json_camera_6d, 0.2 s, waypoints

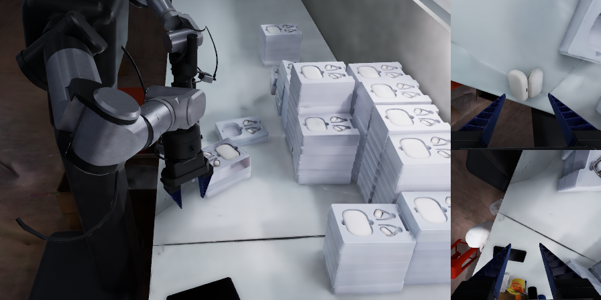R -87 126 1101, 1 78 63, 82 -36 44, 63. L -147 -138 1575, 0 79 62, 51 53 -68, 94. Camera 935, 0 -78 -62
{"right": {"position": [-0.087, 0.126, 1.101], "rotation": [-0.571, -0.511, 0.642, 0.821, -0.364, 0.440], "gripper": 0.063}, "left": {"position": [-0.147, -0.138, 1.575], "rotation": [0.861, -0.314, 0.400, 0.508, 0.532, -0.677], "gripper": 0.094}}

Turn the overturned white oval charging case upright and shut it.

{"right": {"position": [-0.088, 0.126, 1.100], "rotation": [-0.565, -0.518, 0.642, 0.825, -0.355, 0.439], "gripper": 0.063}, "left": {"position": [-0.145, -0.124, 1.588], "rotation": [0.846, -0.334, 0.415, 0.533, 0.525, -0.664], "gripper": 0.103}}
